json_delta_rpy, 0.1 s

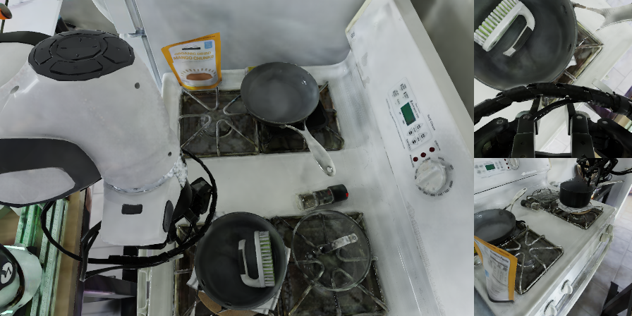R 485 -7 193, 6 -18 -98, -80 -59 6, 29. Camera 557 -130 687, 6 45 -89, 99 -12 0

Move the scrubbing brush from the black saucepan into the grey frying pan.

{"arm": {"position": {"x": 11.5, "y": -1.2, "z": -0.9}, "rotation": {"roll": -0.8, "pitch": -0.8, "yaw": -4.7}, "grip": 0.34}}
